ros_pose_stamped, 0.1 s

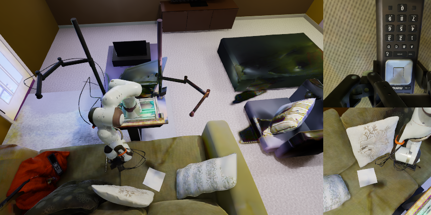R 350 -161 88, -8 -1 -100, 42 -91 -2, 49. Camera 905 190 1648, -58 5 -81, 9 100 0
pose: {position: {x: 0.3497, y: -0.1614, z: 0.0885}, orientation: {x: -0.976, y: -0.213, z: 0.039, w: 0.002}}
gripper: {position: 0.0489}

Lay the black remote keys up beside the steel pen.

pose: {position: {x: 0.3446, y: -0.1975, z: 0.0976}, orientation: {x: -0.985, y: -0.167, z: 0.042, w: 0.007}}
gripper: {position: 0.0082}
